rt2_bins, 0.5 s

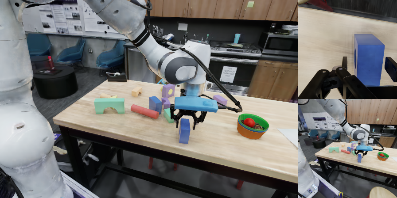R 427 -309 65, 0 0 -100, -33 94 0, 64. Camera -122 -418 494, 78 40 -49, 47 -88 2

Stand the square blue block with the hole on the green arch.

0 128 128 125 128 128 129 197
